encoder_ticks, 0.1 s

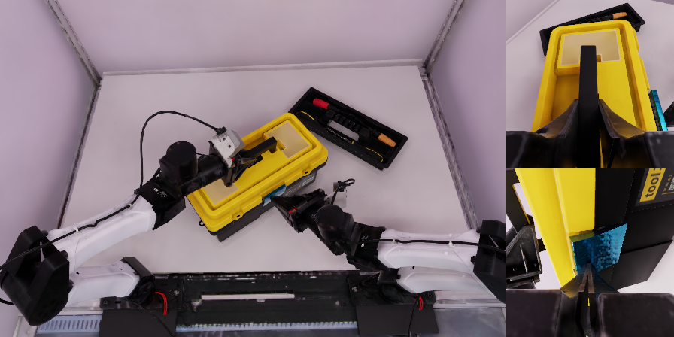R joints 64 58 12 29 29 99, 188 -37 144, 80 54 -27, -22 -16 -96, 0. L joints -41 66 35 21 14 10, 269 29 216, 57 -81 -16, -82 -56 -12, 19. Camera -199 -9 956, 51 3 -86, -1 -100 -4
2777,2713,2181,2376,2376,3172,0,1585,2803,2445,2287,2204,2160,19

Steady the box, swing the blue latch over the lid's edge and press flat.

2777,2712,2183,2382,2382,3174,0,1581,2806,2443,2272,2207,2157,0
